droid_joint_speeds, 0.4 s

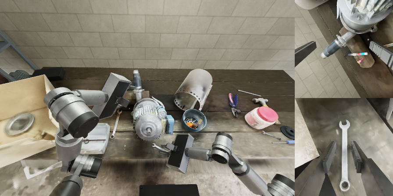R joints 131 -105 -132 -76 27 81 -12, 344 110 22, 26 52 -82, 89 -46 -1, 25. L joints -131 -80 111 -125 -31 113 86, 522 282 276, 58 -33 -74, -55 52 -66, 92. Camera 204 208 701, 59 -2 -81, -1 -100 2

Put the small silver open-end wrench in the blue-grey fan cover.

[-0.01, 0.01, -0.01, 0.02, 0.00, -0.03, -0.01, 0.74, 0.00, 0.00, 0.00, 0.00, 0.00, 0.00, 0.00, 0.00]
